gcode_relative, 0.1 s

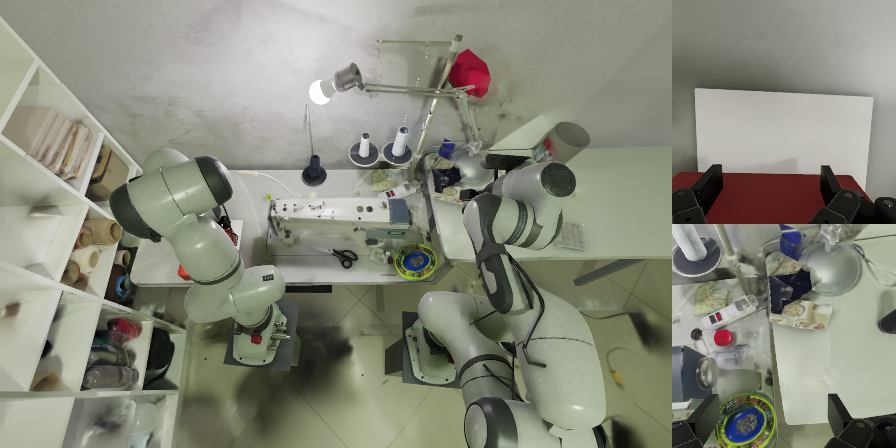R 344 -357 385, 45 1 -89, 1 -100 0, 88. L 320 553 40, 3 0 -100, 12 -99 0, 82. Camera -197 32 1186, 46 3 -89, 9 -100 1

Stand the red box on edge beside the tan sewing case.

T1 G91 G1 X0.0 Y0.0 Z0.0 A0.0 B0.0 C0.0 S88.2
T2 G91 G1 X-7.9 Y-2.1 Z-0.2 A-0.1 B-0.1 C-0.6 S81.7
